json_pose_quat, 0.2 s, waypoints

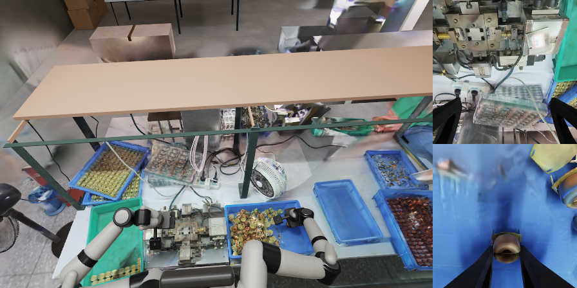R 374 -462 32, 1 -1 -100, 99 14 1, 27. L 296 189 326, 31 1 -95, 0 100 1, 89. Camera -124 -57 1288, 67 -1 -74, -4 -100 -3
{"right": {"position": [0.374, -0.462, 0.032], "rotation": [0.006, 0.654, 0.756, 0.001], "gripper": 0.027}, "left": {"position": [0.296, 0.189, 0.326], "rotation": [0.158, 0.003, 0.987, 0.006], "gripper": 0.089}}

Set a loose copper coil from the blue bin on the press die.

{"right": {"position": [0.373, -0.461, 0.031], "rotation": [0.005, 0.657, 0.754, 0.001], "gripper": 0.017}}
